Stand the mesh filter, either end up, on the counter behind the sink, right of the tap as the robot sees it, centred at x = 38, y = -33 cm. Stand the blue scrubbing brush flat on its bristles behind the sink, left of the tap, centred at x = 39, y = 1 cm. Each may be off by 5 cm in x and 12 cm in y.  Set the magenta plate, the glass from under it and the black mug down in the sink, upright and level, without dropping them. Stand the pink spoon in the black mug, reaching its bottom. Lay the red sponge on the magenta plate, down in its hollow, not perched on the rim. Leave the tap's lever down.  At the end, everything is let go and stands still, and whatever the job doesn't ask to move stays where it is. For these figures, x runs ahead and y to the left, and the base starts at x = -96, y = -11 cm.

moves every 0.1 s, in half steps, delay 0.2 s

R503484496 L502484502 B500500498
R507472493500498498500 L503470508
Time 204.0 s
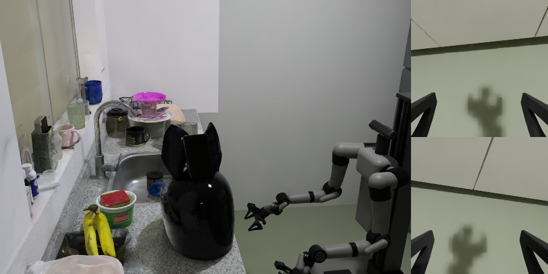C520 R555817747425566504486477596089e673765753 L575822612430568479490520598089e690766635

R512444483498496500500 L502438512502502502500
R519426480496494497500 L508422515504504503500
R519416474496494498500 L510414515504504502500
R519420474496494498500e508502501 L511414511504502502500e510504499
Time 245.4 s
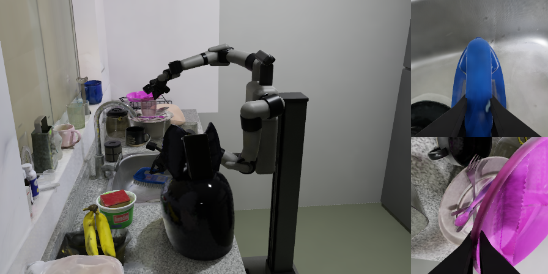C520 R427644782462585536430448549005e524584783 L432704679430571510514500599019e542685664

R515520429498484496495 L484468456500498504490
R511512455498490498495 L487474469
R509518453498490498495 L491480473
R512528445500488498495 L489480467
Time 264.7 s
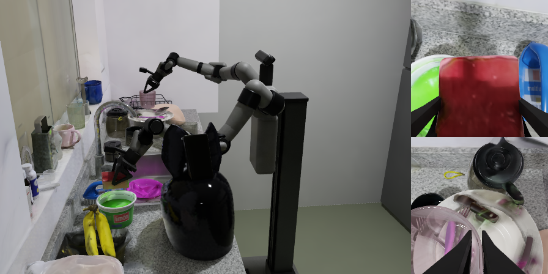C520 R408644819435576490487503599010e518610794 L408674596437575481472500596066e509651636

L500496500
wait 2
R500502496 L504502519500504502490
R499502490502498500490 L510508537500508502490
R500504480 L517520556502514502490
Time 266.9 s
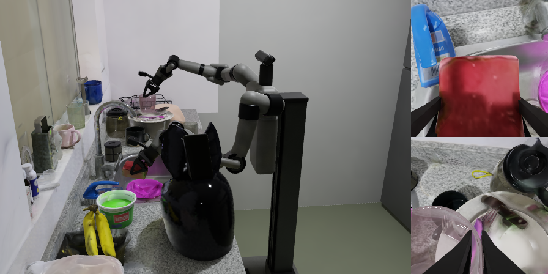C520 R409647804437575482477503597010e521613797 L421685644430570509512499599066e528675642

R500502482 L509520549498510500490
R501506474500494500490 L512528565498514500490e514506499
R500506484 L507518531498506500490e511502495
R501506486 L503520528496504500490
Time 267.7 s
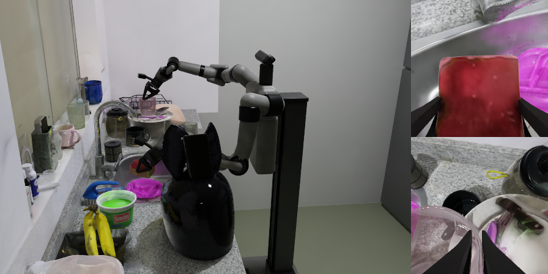C520 R410649798438575480472503596010e522614797 L424693664433572519527500596065e531677643

R498504476 L495528546496506498490
R501508474500494500490 L498534564496510496490
R500506484 L496518538
R502506482 L493514533496504500490
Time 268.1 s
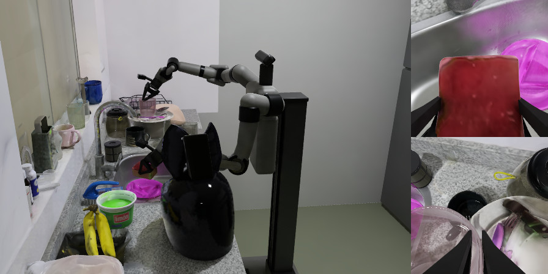C520 R410649794438575478470503595010e522615797 L425700674437574523534499594065e531678646

R500504478500496500490 L491522545496508500490e483488506
R499506474500494502490 L496530564496512496490e481486510
R500506484 L495516534496506498490
R498506482500496500490 L490510535498504500490
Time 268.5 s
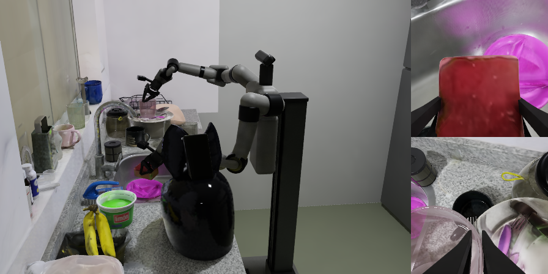C520 R410650791439576477467503594010e522615797 L425706684441576527540499592065e529677648

R496500481500496502490 L491518549498508500490
R497500474500494502490 L495528566496512498490
R498500482 L494514540498506500490
R498504482500496502490 L488516535498504502490
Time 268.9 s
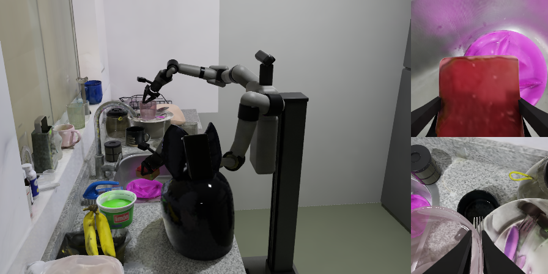C520 R411651787440576475464503593010e522616797 L425712696446579530548499588065e526675651

R496506476 L485528547498506500490
R497506470500494502490 L490540555496508496490
R497506470500494500490 L482542542
R499508468498492500490 L473546529500502504490
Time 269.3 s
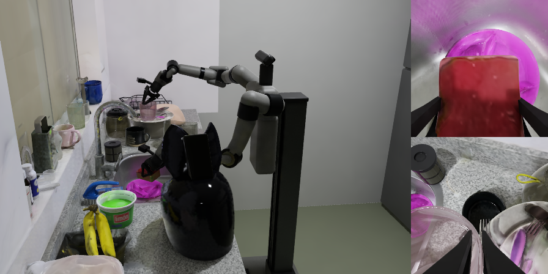C520 R411652784440576474462502593010e522616797 L424720704449580531552499586065e523673656

R497504470498494502490 L476556524
R497502472500494502490 L479552514
R497506472500494502490 L482536514
R497506472500494502490 L485524513
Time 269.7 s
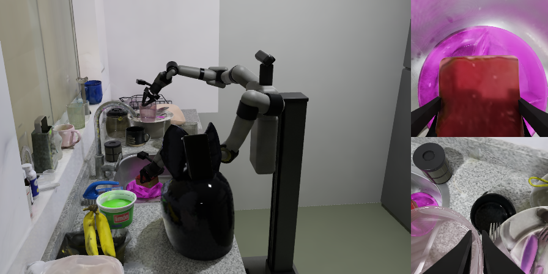C520 R411653780442576471459503591010e522617797 L421732709449580531553500585065e519670662

R496502480 L485514509
R496502481500496502490 L489512505
R498504478 L493512505
R498504476500496502490 L493510505
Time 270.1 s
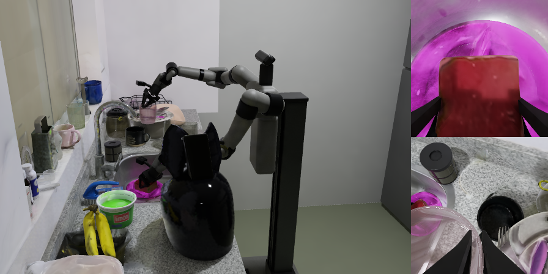C520 R411654776442576470457503590010e521618797 L419737710449580532553500585065e517668665

R496502480500496502490 L496510504
R496502483 L494506503
R496502481500496502490 L493506505
R496498481 L493508505
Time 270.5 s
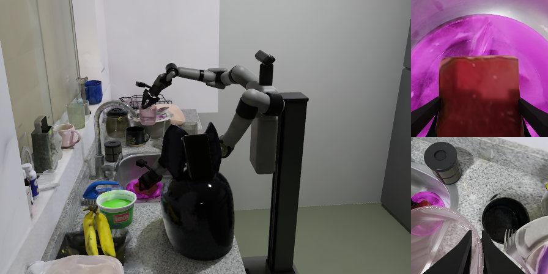C520 R411655773443576469455503589010e521618797 L419741710449580531553500585065e516666666

R496498483 L493502505
R497498492 L498498504500502500521
R496500496 L500498504500502500521
R497500494 L498498502500500500515
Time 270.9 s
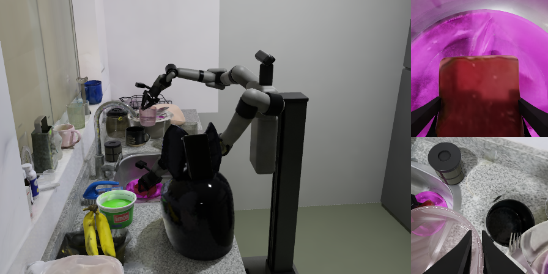C520 R411655771443576468454503589010e521619796 L418742711448580532553500585068e514665668

R496500496
R496498496 L498496502
R496498496 L498494502
R498498498
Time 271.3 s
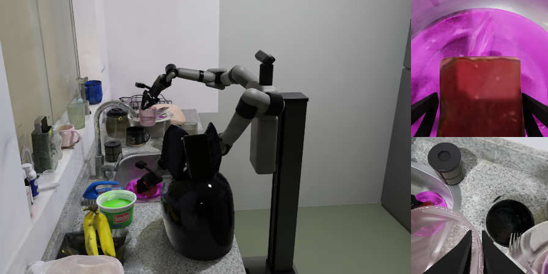C520 R411655771443576468454502589010e521619796 L418742711449580532553500585085e514665668

hold
hold
hold
hold
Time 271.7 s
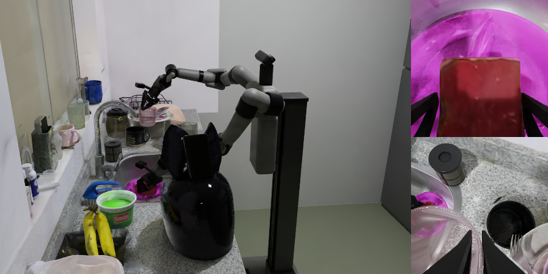C520 R411655771443575468454502589010e520619796 L418742711449580532553500585085e514665667

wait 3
L500488498
L502476496
L507456495
L515450489
L517446476
L515446467500496500500
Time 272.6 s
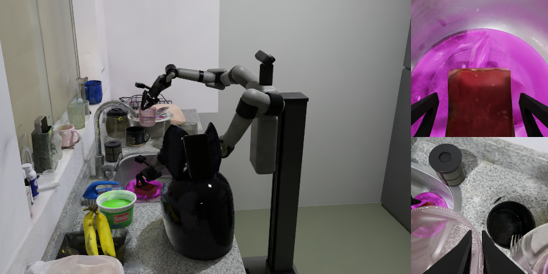C520 R411655771443575468454502589010e520619796 L418732711448579533554500584085e517668664

R506504484498496500490 L519452454500492502500
R509508469 L521458448498490502500
R509508471 L518480464498492500500
R514512463498496500490 L513484467500494500500
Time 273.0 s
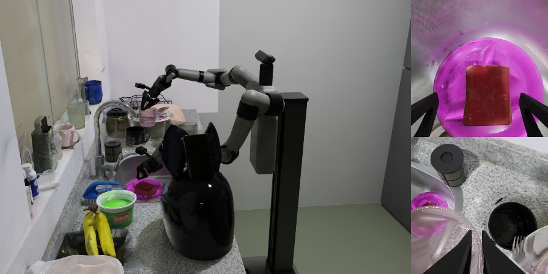C520 R411656769443575467453502588010e521620796 L420720705446578532551500586085e521672658

R520518446498492502490 L516478461500492500500
R525526428496490502490 L513468451500490502500
R523526434498492500490 L513470453500490502500
R520524436498492500490 L515472453500490502500
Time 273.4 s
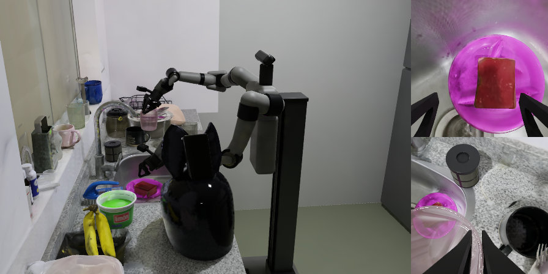C520 R414659760443574464449502586010e521623797 L422714699443577530547500588085e525675654

R523524430496492502490 L517472453500490502500
R517518451496494500490 L511486469
R517520453496494500490 L511486471500494500500
R517518445498494502490 L514478463500494500500
